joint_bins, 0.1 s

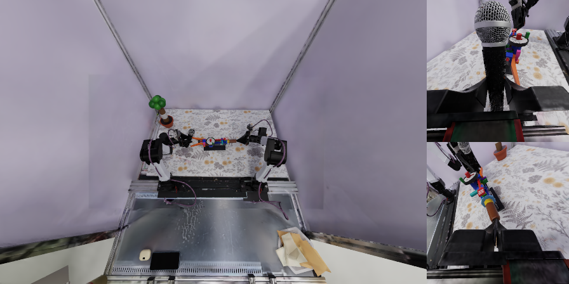R joints -10 105 52 -6 -80 -35, 349 -202 97, 26 95 -14, 88 -30 -38, 0. L joints 8 106 32 71 79 2, 345 187 111, 33 -95 -1, -95 -33 1, 37. Camera -175 -4 972, 50 0 -87, 1 -100 0

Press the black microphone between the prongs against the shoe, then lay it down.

128 128 128 128 128 128 0 130 128 127 128 130 128 0
